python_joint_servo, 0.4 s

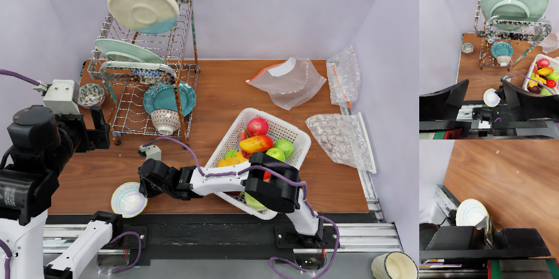R joints 74 121 79 2 9 44, 150 226 57, 35 69 -64, 54 -70 -46, 7. L joints -10 46 88 -68 -8 -3, 185 295 388, 91 0 -42, -1 -100 -1, 86. Camera -171 13 954, 49 -1 -87, 0 -100 1
right.servo_j([1.299, 2.106, 1.380, 0.033, 0.156, 0.765])
right.gripper.move(0.007)
left.servo_j([-0.168, 0.803, 1.542, -1.180, -0.145, -0.059])
left.gripper.move(0.086)

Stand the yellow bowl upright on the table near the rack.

right.servo_j([1.294, 2.155, 1.350, 0.142, 0.168, 0.740])
right.gripper.move(0.000)
